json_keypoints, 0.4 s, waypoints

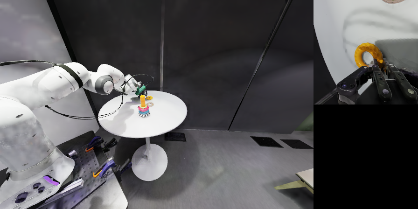R 811 342 21, 54 -19 -82, -77 28 -58, 14. Camera 192 -485 498, 61 63 -49, 72 -70 -1
{"arm": {"points": [745.9, 365.4, 118.9, 824.0, 337.4, 30.6, 797.8, 346.8, 11.0]}}

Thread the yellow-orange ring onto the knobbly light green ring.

{"arm": {"points": [711.2, 340.5, 214.5, 778.8, 304.4, 121.7, 764.3, 312.1, 110.3]}}
